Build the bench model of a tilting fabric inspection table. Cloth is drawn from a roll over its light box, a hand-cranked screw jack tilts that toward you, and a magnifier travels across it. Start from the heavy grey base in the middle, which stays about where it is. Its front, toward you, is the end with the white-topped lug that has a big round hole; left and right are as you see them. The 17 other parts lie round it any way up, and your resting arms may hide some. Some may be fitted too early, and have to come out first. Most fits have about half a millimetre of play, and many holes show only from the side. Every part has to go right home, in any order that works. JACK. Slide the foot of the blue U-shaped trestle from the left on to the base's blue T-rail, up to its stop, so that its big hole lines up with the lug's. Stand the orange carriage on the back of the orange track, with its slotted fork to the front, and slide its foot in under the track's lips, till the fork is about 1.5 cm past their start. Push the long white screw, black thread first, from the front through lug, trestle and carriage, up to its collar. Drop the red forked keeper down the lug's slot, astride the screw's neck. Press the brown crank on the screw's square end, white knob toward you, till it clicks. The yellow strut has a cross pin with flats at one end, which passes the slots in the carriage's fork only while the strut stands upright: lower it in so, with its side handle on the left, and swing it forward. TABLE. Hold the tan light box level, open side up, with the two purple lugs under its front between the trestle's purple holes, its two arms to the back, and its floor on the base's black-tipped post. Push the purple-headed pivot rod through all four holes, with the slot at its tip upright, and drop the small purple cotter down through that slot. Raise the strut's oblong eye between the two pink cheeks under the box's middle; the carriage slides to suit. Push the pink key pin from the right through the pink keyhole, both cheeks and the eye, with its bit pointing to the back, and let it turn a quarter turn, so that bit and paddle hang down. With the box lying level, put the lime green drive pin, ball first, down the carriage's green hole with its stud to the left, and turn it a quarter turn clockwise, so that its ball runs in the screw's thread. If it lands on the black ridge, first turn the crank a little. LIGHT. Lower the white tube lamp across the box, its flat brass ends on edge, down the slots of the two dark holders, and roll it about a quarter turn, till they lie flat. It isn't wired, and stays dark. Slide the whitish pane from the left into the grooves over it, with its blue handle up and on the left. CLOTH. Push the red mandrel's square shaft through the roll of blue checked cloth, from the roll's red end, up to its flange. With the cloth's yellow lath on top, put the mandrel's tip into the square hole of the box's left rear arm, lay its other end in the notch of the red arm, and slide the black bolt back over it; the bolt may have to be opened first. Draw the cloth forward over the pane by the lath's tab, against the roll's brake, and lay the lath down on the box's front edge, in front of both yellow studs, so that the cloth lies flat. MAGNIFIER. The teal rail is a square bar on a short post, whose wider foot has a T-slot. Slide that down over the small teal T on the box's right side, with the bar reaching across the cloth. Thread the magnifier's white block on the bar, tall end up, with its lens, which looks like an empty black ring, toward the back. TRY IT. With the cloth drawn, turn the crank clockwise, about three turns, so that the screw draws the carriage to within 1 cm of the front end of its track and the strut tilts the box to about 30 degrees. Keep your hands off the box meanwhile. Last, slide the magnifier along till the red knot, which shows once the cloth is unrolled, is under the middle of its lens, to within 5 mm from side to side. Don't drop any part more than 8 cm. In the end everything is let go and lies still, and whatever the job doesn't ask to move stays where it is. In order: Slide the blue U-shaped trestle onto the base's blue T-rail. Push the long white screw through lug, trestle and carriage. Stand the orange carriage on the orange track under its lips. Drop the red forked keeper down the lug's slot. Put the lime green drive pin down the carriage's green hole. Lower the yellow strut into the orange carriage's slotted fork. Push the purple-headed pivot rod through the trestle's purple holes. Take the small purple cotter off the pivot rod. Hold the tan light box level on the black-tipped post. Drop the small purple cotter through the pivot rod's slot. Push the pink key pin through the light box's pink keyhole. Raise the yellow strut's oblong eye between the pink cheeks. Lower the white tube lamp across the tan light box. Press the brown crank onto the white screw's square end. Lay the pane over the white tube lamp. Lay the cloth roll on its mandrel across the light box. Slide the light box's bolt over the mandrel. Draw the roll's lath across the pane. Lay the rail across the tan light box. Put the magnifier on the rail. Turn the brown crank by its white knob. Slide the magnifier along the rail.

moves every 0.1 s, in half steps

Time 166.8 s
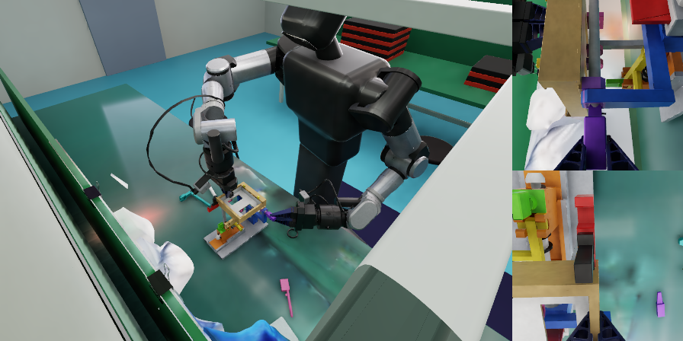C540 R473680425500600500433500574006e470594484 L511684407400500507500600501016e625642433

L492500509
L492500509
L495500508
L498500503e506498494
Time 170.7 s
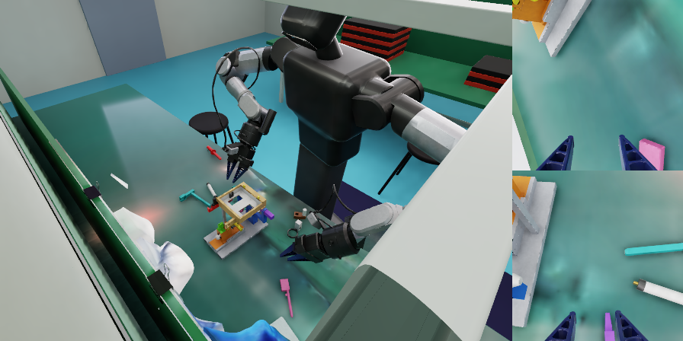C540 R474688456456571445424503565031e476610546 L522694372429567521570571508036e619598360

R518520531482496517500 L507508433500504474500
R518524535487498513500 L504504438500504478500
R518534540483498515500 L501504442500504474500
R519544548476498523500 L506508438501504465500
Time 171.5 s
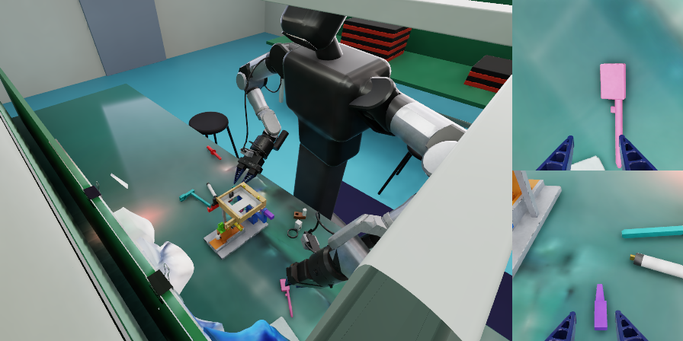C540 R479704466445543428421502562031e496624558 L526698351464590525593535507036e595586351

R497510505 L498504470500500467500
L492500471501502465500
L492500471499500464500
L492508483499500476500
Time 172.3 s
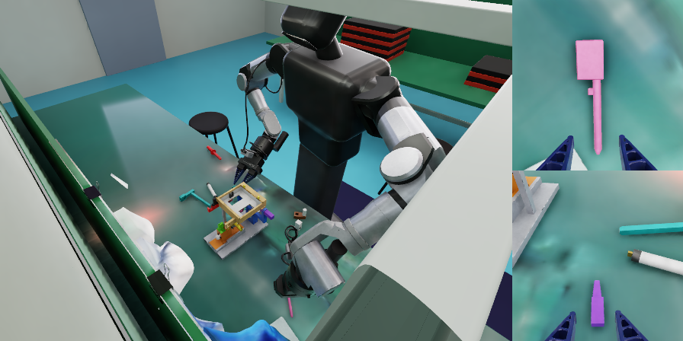C540 R479705466445543429421501562031e496625558 L526702346494596525600505508036e577591352

L498510499
L497510501500500496500
L497510501500500493500
L496506502
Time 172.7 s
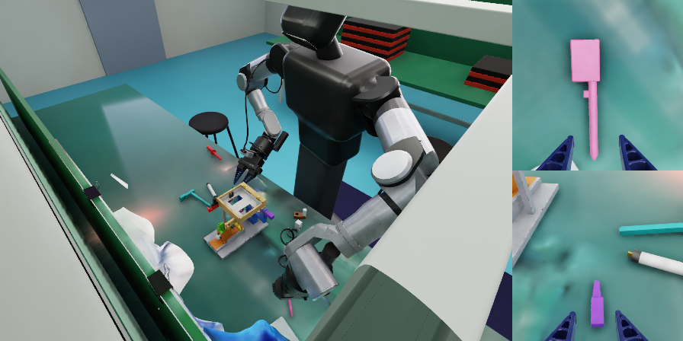C540 R479705466445543429421501562031e496625558 L527704346498597526600500508036e574593352

L494500498
hold
L496500500
L496500502
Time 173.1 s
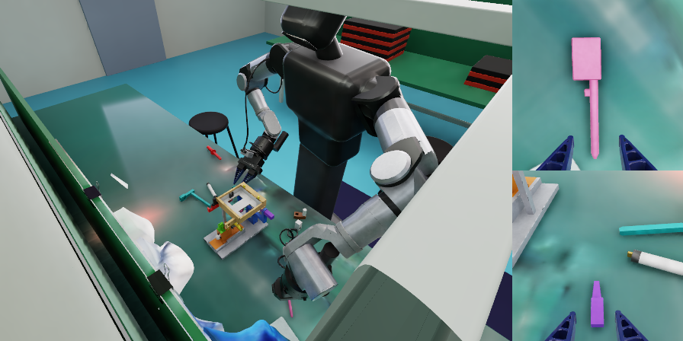C540 R479705466445543429421501562031e496625557 L526704346498597526600500508036e574593353

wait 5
R496514495 L498516503
R492526490 L497530508
R490528489 L502534508
R494516494 L503520502
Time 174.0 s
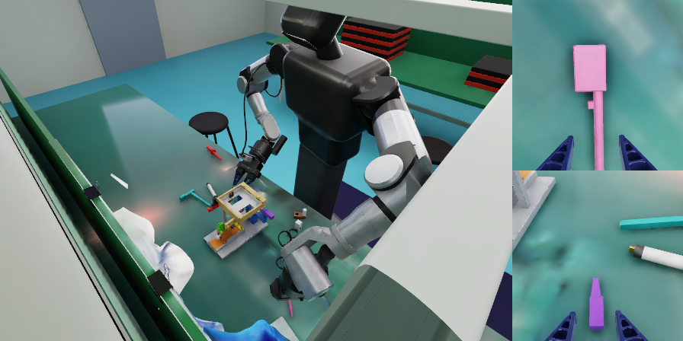C540 R478709465444543429422502562031e497628555 L525709348498597526600500507036e572596353

R496512495 L503516502
R496514495 L502516501
R496514495 L502518504
R498512496 L502514501
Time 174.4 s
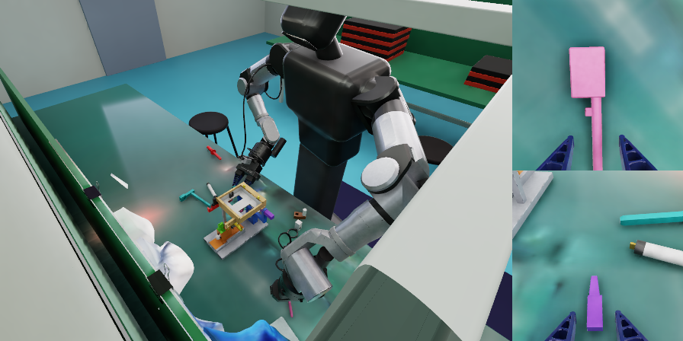C540 R477712464444543429422502562031e497629554 L526712348498597526600500507036e571598354

R498510496 L501512503
R498508496 L499510502
R498508496 L501512503
R499508494 L502512501
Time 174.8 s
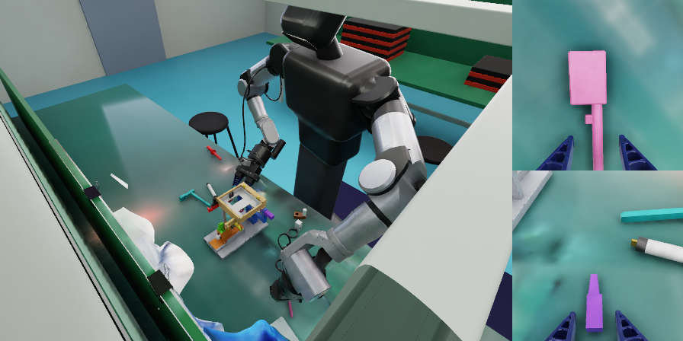C540 R476714463444543429422502562031e497630553 L526714349498597526600500507036e571600354

R499506497 L502508501
R501502498500498500469 L501502498500500500464
R501502498500498500469 L501502498500500500464
R500500500501500503483 L501502498500500500480
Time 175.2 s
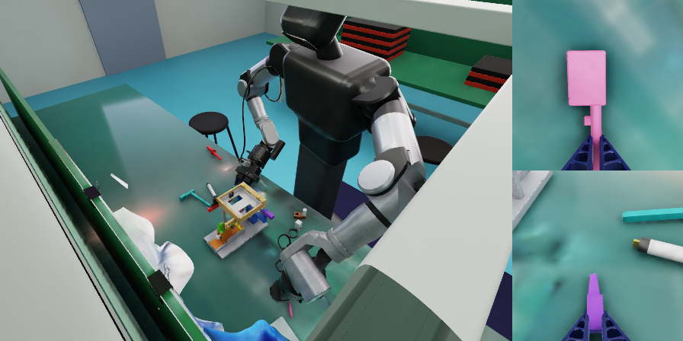C540 R476714463444542429422501562011e497631552 L526714349498597525600500507007e570600355

R502502501502500501489 L500502500500500500494
R502502501500500500490 L502502501500500500494
R502500501500498500490 L502500501500500500494
hold
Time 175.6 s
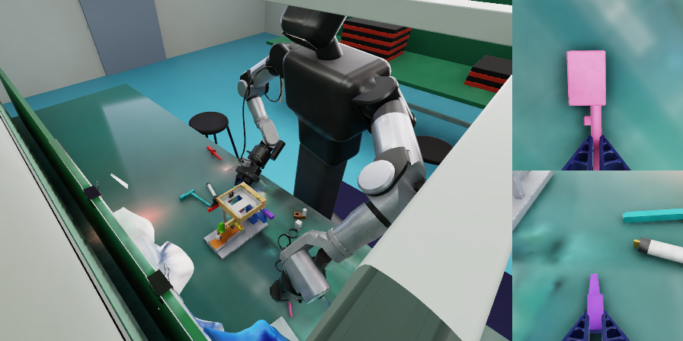C540 R476714463445542428421501562011e497631552 L525714349498597525600500507007e571600355

hold
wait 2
R500478500 L500476500
R500456500 L500452500
R494454498505500492490 L490438512499496502494
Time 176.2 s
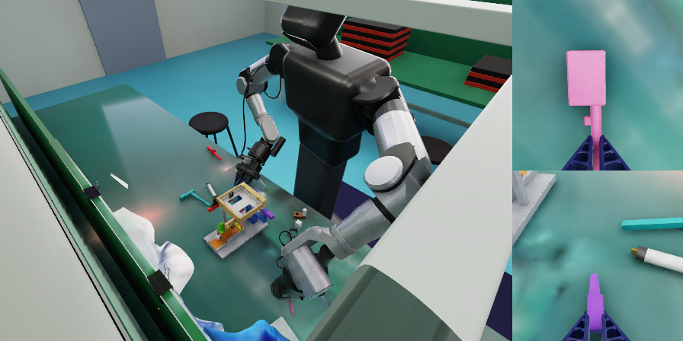C540 R476710464446545429421501561011e495627554 L526708349498597525600500509007e573596353

R488464497510500485490 L485438531500492500494
R485464493508498484490 L483436539502494501494
R491474492505498489490 L488458523
R491482492506498490490 L488462526499496502494
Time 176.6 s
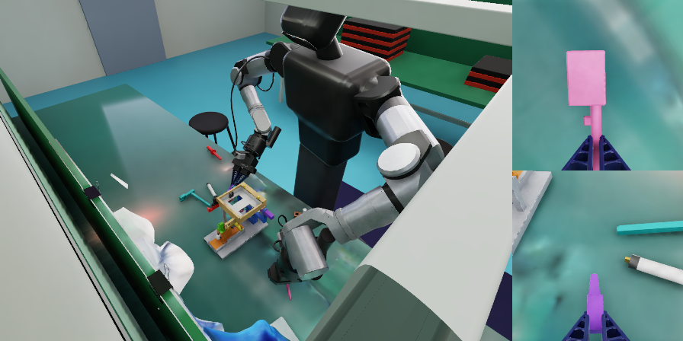C540 R475705464451555432421505561011e489619556 L524698355496597526599500514007e576588352

R492488495511496486490 L485450535498490499494
R485484493512496484490 L478440543499492502494
R491486492506498490490 L486460529
R492484490506498490490e483478496 L489462529500496500494
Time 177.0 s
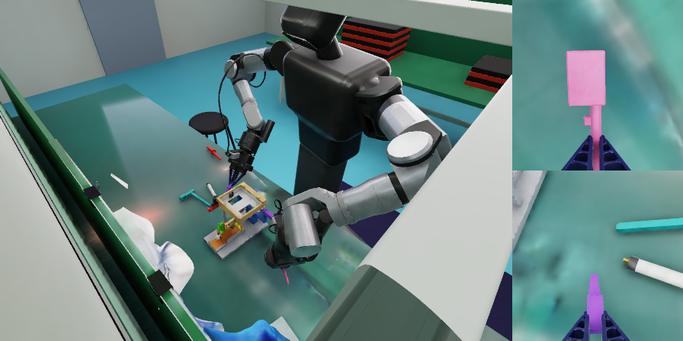C540 R473704464459566437420508560011e482612554 L521689363494597525598500520007e577581351

R493490496512498484490 L485450535500490500494
R484480488511498486490 L479442544500490500494
R490484489508496491490 L483460530
R492484490508498491490 L485458528499496502494
